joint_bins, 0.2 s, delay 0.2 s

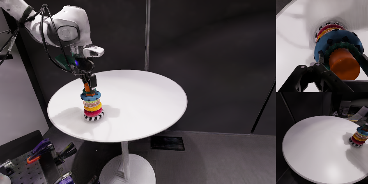R joints -4 -8 20 -145 6 139 14, 437 123 160, 0 2 -100, 6 100 2, 65. Camera 185 -482 482, 61 63 -48, 72 -69 0

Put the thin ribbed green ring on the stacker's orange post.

128 128 128 128 128 128 128 73
